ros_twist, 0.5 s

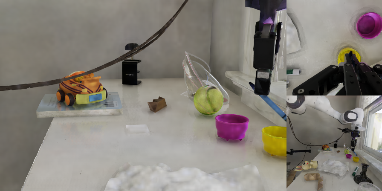R 655 -43 108, -2 2 -100, 73 68 0, 6. Camera 274 -458 220, 40 89 -23, 91 -41 0

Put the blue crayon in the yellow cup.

twist: {linear: {x: 0.002, y: -0.001, z: -0.002}, angular: {x: -0.01, y: 0.01, z: -0.01}}
gripper: {position: 0.000}
